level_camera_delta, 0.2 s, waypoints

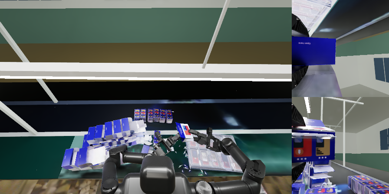R 333 956 519, -92 -12 38, -11 99 4, 65. L 284 953 509, 81 7 58, 11 -99 -4, 55. Camera 1177, 0 72 70, 100 0 0

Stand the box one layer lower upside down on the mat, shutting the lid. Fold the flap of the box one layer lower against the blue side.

R501500500500500500493 L500501499500500500494
